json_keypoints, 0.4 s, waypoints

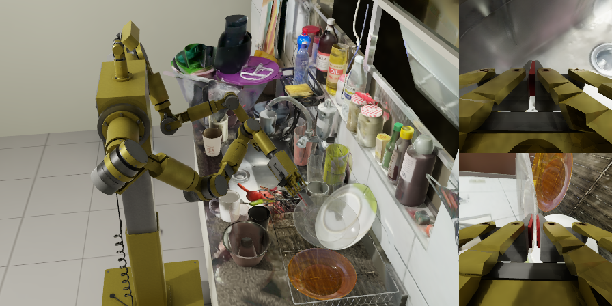R 617 -341 346, 46 -73 -51, -19 48 -85, 4. L 622 316 101, 51 -21 -83, -53 -84 -12, 0. Camera 160 -1614 1462, 11 82 -56, 99 -14 0
{"right": {"points": [562.0, -253.4, 407.1, 619.0, -346.5, 355.8, 614.5, -334.8, 335.3]}, "left": {"points": [560.0, 340.7, 201.4, 616.2, 307.3, 100.3, 626.9, 324.0, 102.7]}}

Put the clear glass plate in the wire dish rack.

{"right": {"points": [572.7, -329.9, 311.2, 608.8, -434.1, 262.8, 607.5, -424.5, 245.3]}, "left": {"points": [559.7, 341.4, 200.3, 616.0, 307.9, 99.3, 626.6, 324.7, 101.6]}}
